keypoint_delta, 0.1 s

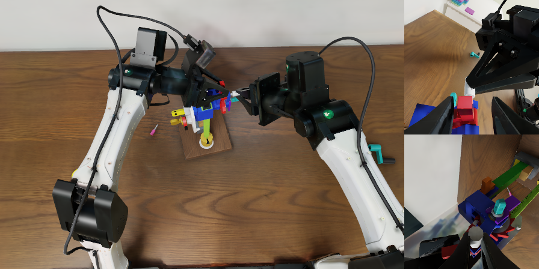R 93 633 359, -61 60 51, 17 73 -66, 11. L 46 616 363, 94 34 6, 21 -44 -87, 35. Camera 932, 0 93 38, 100 0 0

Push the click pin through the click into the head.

R494502498497505488493490503 L500500500501498496499502504
